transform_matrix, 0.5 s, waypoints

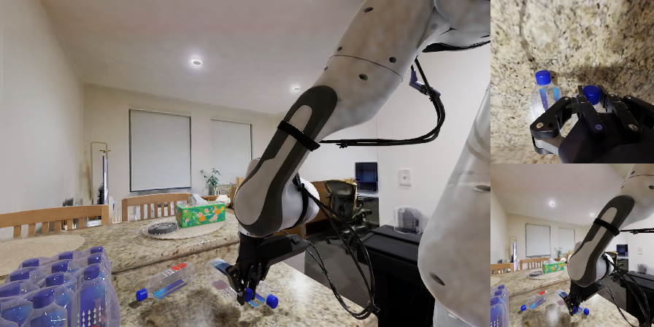R 393 52 81, 17 3 -98, 7 100 4, 29. Camera 32 397 400, 72 -70 2, -70 -72 -2
matrix: -0.982 0.072 0.174 0.393 0.078 0.997 0.028 0.052 -0.171 0.041 -0.984 0.081; gripper: 0.029

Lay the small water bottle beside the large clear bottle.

matrix: -0.985 0.001 0.171 0.381 0.001 1.000 0.001 0.029 -0.171 0.001 -0.985 0.031; gripper: 0.000
